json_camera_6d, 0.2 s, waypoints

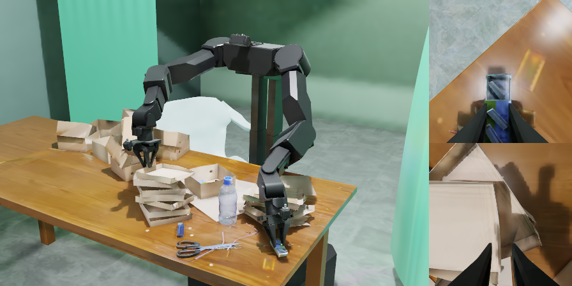R -247 78 1769, 5 98 18, -84 -6 54, 24. L 199 313 1500, 10 98 -17, -97 6 -22, 24. Camera 843, 0 -94 -34
{"right": {"position": [-0.247, 0.078, 1.769], "rotation": [-0.544, 0.183, -0.819, -0.838, -0.057, 0.543], "gripper": 0.024}, "left": {"position": [0.199, 0.313, 1.500], "rotation": [0.209, -0.192, -0.959, -0.973, 0.061, -0.224], "gripper": 0.024}}

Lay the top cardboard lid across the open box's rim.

{"right": {"position": [-0.242, 0.091, 1.774], "rotation": [-0.541, 0.193, -0.818, -0.839, -0.062, 0.540], "gripper": 0.024}, "left": {"position": [0.200, 0.306, 1.497], "rotation": [0.203, -0.197, -0.959, -0.974, 0.061, -0.219], "gripper": 0.020}}
